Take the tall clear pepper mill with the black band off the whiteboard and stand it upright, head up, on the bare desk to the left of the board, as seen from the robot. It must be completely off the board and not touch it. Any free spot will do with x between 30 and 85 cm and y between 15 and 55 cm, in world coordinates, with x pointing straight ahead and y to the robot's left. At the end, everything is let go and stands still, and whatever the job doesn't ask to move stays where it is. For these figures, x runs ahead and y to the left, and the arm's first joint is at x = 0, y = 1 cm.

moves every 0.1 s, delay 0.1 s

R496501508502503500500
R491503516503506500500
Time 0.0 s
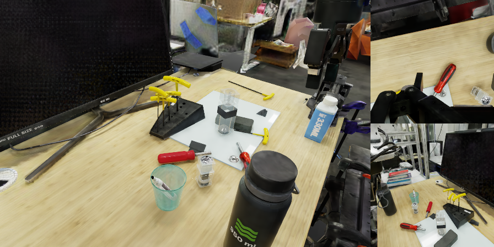C533 R574550359505598479426489433088e667443314

R484505529505508500500
R479507541505510499500
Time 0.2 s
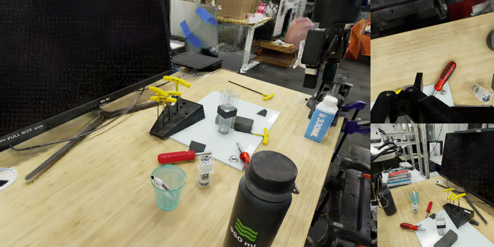C533 R573550360503598480425489435088e667443315

R472509554506510499500
R467511563505511498500
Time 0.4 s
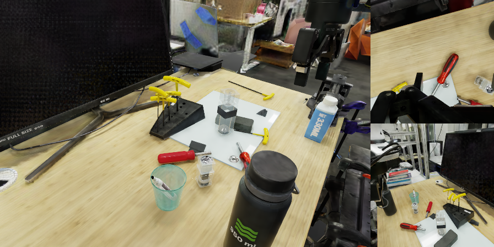C533 R570551365501598483422490438088e663442316

R463513568505511498500
R462514571505511497500
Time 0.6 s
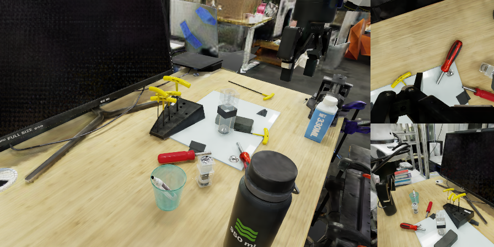C533 R566552373500599486419491442088e657441320

R461517571505511497500
R461520570505511497500
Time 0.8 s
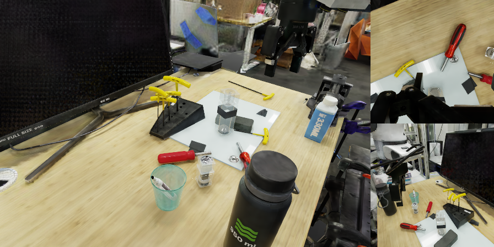C533 R559555385499599489415493447088e648441327

R463526566505511498500
R465531562505510498500
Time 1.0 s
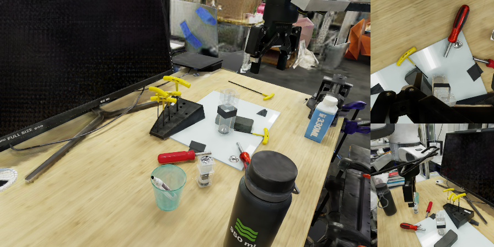C533 R555557392499600491413495450088e642441331

R471533552505510498500
R476533544505510498500
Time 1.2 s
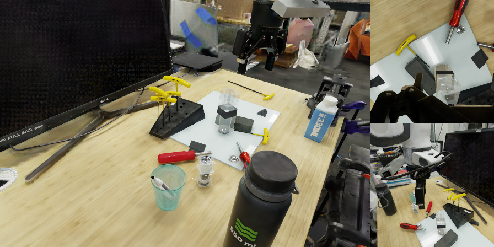C533 R551561400499600493411496454088e635443337

R483528532505511498500
R488521524506511499500
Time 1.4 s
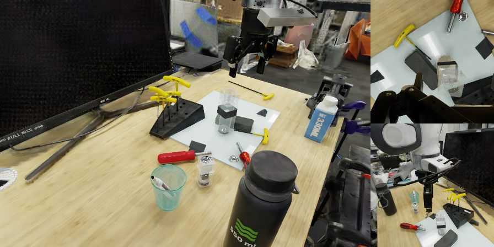C533 R548566406499600495409497458088e630445342

R493512516505508499500
R496504511503505499500
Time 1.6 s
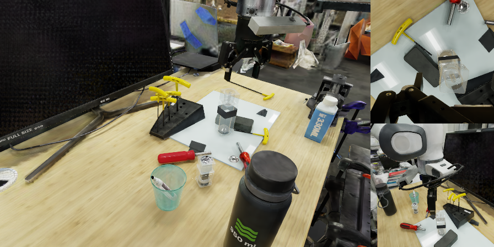C533 R546570408499600498407498463088e627446344

R498500507502503499500
R498498506
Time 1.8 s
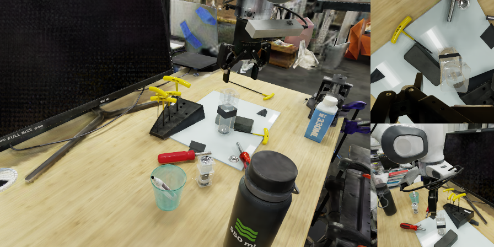C533 R546571409499600499406499465088e626446345

R499499505
R500499505
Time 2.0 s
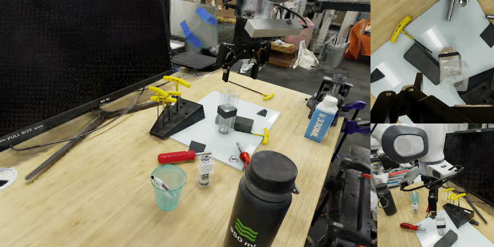C533 R545571410499600499406499466088e626447345

R500500504
R500500503
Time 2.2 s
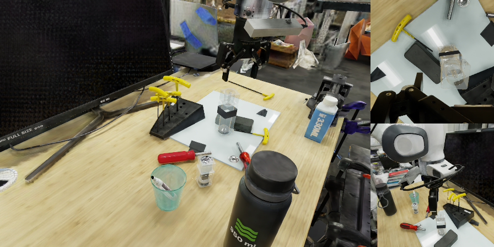C533 R545570410499600500406499466088e626447345

hold
hold
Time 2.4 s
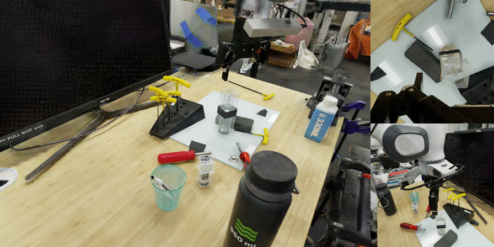C533 R545570411500600500406500466088e626447345

hold
hold
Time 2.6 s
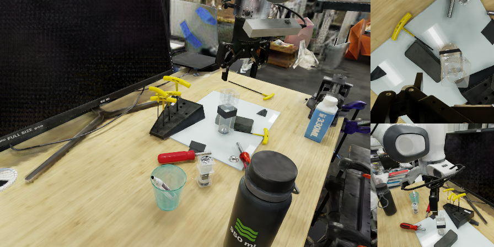C533 R545571411500600500406500466088e626447345

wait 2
R497506502500499500500
R493513506
R490525509500498500500
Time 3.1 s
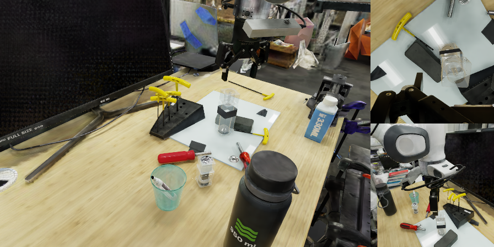C533 R545571411500600500406500466088e625447346

R487536511
R488541509500497501500
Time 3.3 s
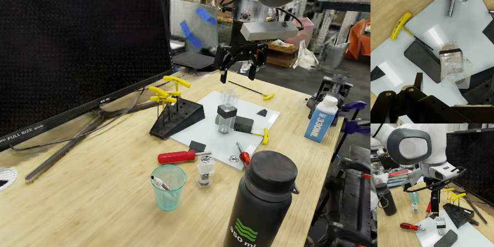C533 R544574412500600500406500466088e623448347

R491542507500497501500
R493534505500497501500
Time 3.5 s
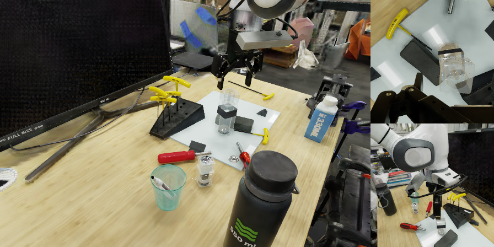C533 R543580413501600500406501466088e620450350

R495525504500497501500
R495513503501497502500
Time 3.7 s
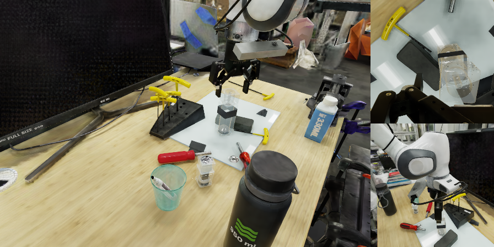C533 R543585413501600499406501466088e617452352

R496505503501497502500
R497500502501497502500
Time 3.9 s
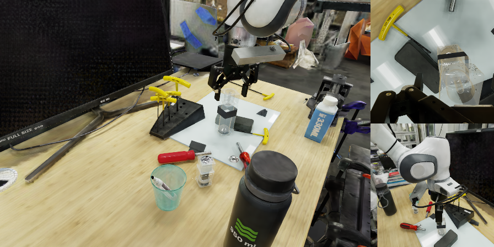C533 R542588413501600499406501465088e616453353

R497499502501498502500
R498499501
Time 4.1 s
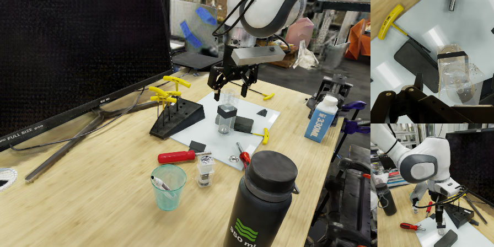C533 R542588414501600499406501465088e616453354

R498500501
hold
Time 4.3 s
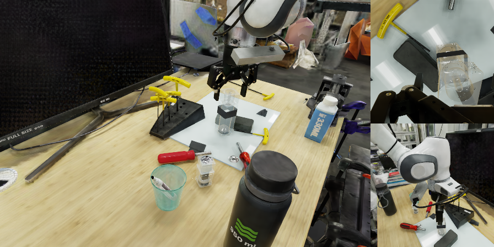C533 R542588414501600500406500465088e616453354

hold
hold
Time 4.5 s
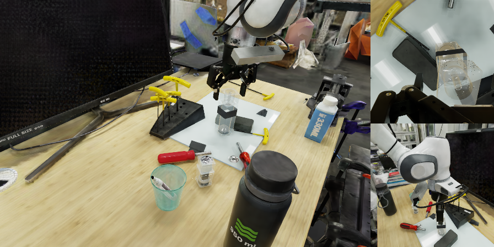C533 R541588414500600500407500464088e616453354

R502501498
R502501498
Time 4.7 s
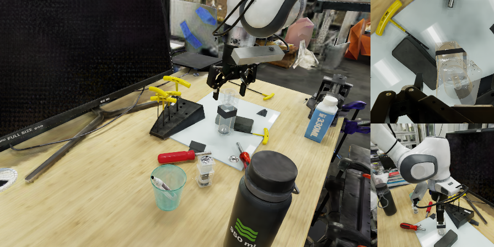C533 R541588414500600500407500463088e616453354

hold
hold
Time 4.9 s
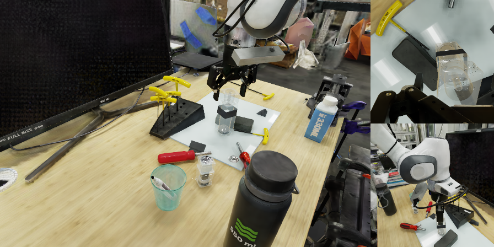C533 R542588414500600500407500463088e616453354

hold
hold
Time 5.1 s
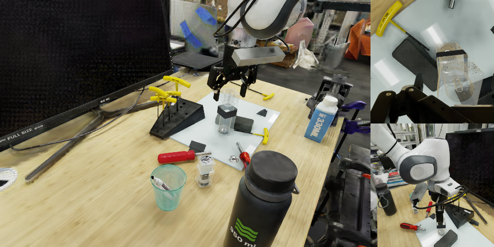C533 R542588414500600500407500464088e616453354

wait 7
R500498500500500500460
R500499500500499500460
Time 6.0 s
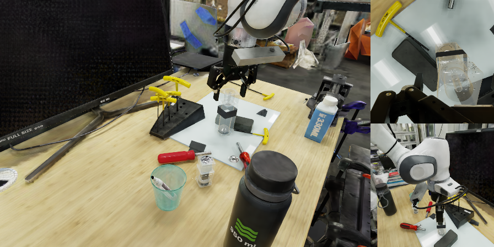C533 R541588414499600500407500464087e616453354

R501499500500499500460
R501500500500500499460
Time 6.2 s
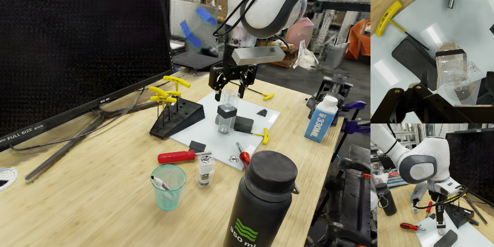C533 R541588414499600500407499463071e616453353

R501500500500500499460
R501500500500500499460
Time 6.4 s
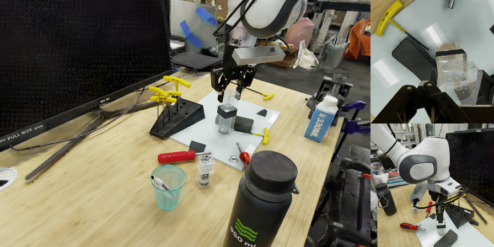C533 R541588414499600500407499463048e616453353

R501499499500500499460
R500499499500500499460
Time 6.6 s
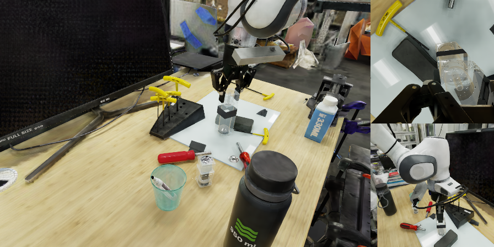C533 R541588414499600500407499463048e616453353

R500493499500500499460
R500486499
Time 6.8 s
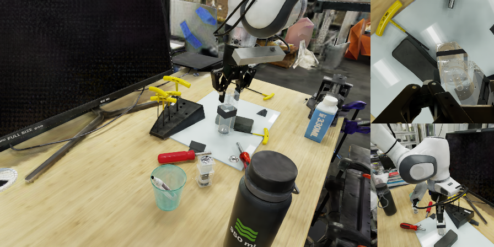C533 R542588414499600500407500463048e616453353

R500471499
R499457500
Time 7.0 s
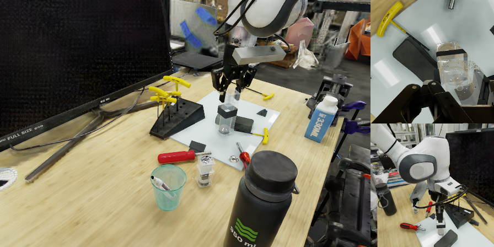C533 R542587414500600500407500463048e617453353

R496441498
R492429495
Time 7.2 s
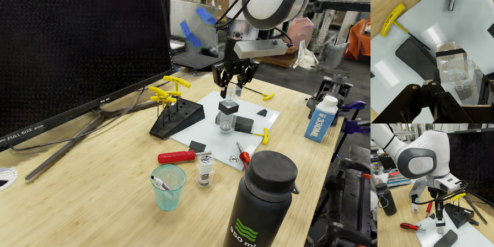C533 R542581414500600500407500463047e619451351

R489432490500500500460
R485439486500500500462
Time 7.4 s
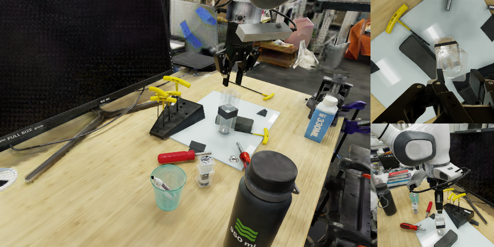C533 R541571413500600500407500463036e623449348

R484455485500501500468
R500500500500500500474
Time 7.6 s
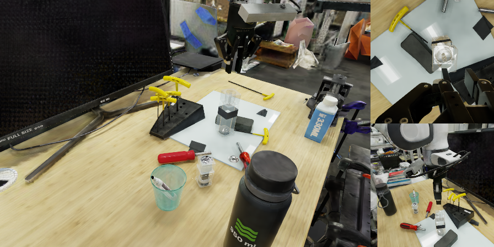C533 R540561412499600501407500462023e626446345

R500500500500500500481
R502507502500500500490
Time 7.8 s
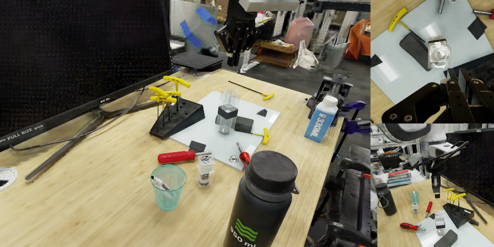C533 R539558410499600501408499462006e628446343

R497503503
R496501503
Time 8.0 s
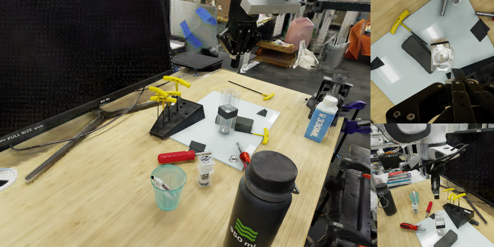C533 R540559410500600500407500462001e628446343

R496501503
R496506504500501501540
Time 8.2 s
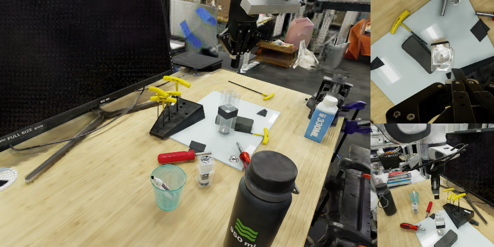C533 R540559410500600500407500462001e628446343

R497510505500502501540
R497517506500502500540
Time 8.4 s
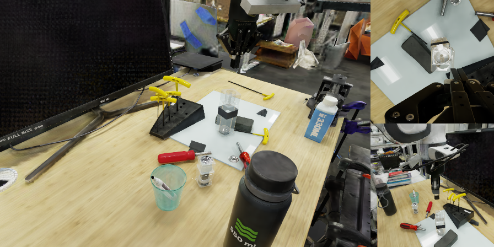C533 R540559410500600500407500462013e628446343

R498523507500502500540
R498529508500502501540
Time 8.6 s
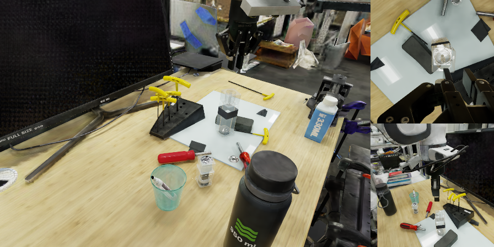C533 R541560410500600500407500462026e627446344

R498531509500501501540
R498532509500501501540
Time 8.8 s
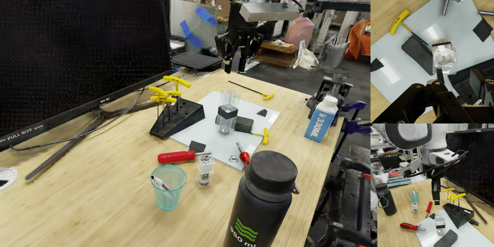C533 R541564411500600500407500463045e626446345

R497532508500501501539
R497533507500501501530
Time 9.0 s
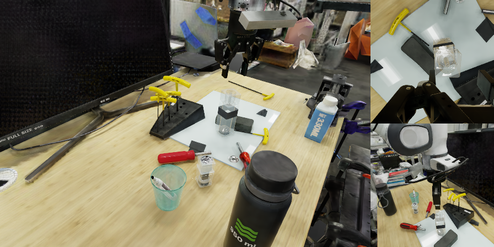C533 R542569412500600500407500463068e624448346

R496534507500500501521
R496536506500500501512
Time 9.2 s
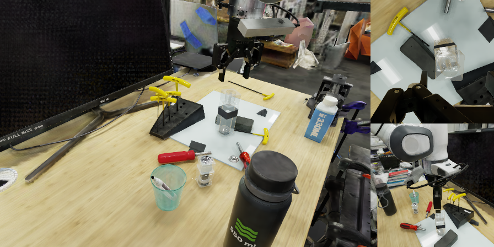C533 R542572412500600500407500464081e623448347

R496538505
R496539504
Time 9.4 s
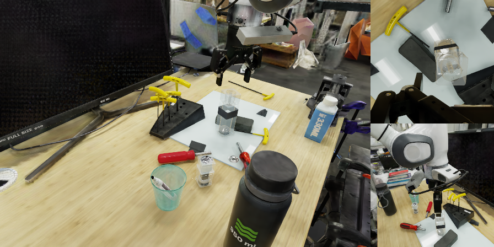C533 R542576413500600500407500464089e621449349

R496540504
R495536504
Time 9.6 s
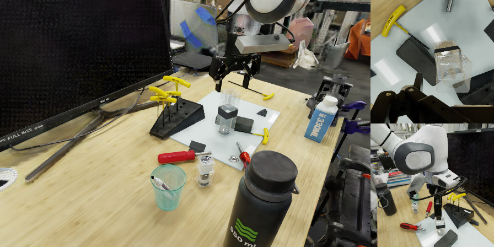C533 R542583413500600500407500464089e619451351

R495532504
R495522504
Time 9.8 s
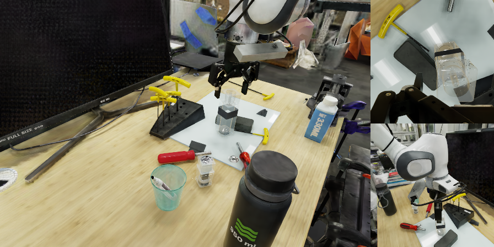C533 R542586413500600500407500464089e617452352

R495513504
R495507504
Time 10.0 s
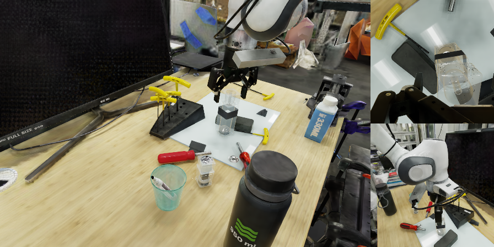C533 R542589413500600500407500464089e616453353

R495504504
R495504504
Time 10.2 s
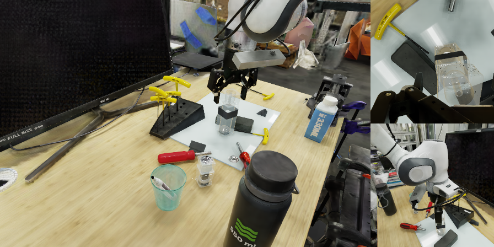C533 R542590413500600500407500464089e615454353

R495504504
R496504503
R497504503
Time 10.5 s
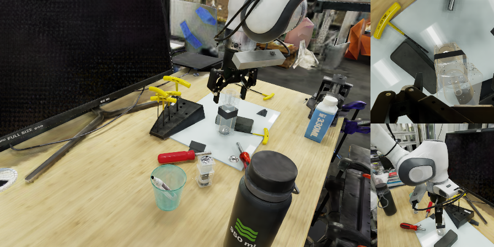C533 R541590413499600500407499464089e615454354

R497503502
R498502502
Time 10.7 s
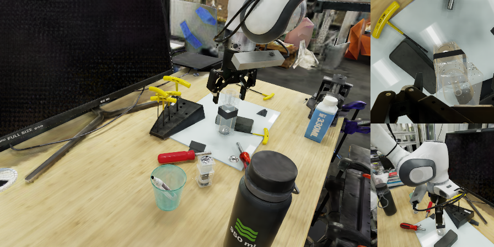C533 R541590413499600500407499464089e615454354

hold
hold
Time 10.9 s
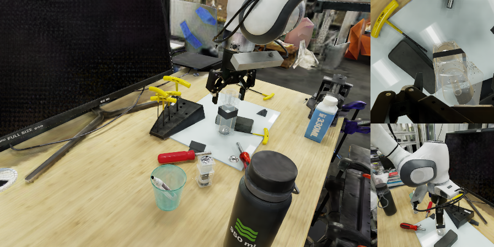C533 R541591414499600500407499464089e614455354

hold
hold
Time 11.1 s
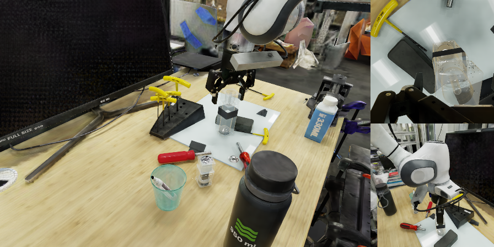C533 R541591414499600500407499464089e614455354

hold
R501499499500500499460
R501499499500500499460
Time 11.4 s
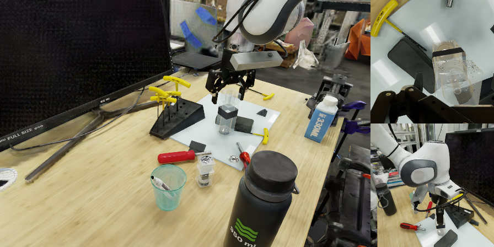C533 R541591414499600500407499464087e614455354

R501499499500500499460
R501499499500500499460
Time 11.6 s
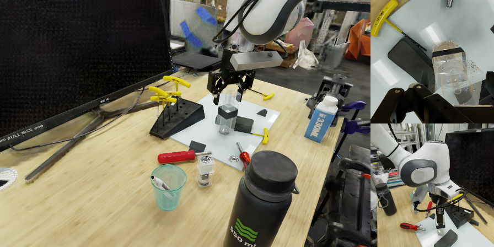C533 R541591414499600500407499464071e614455354

R501499499500500499460
R501499499500500499460
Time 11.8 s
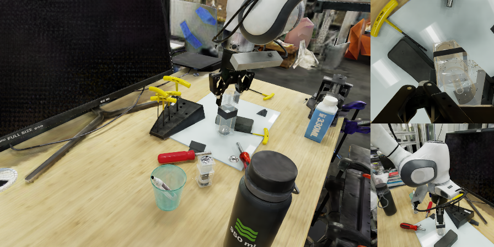C533 R541591414499600500407499464053e614455354

R501499499500500499460
R501499499500500499460
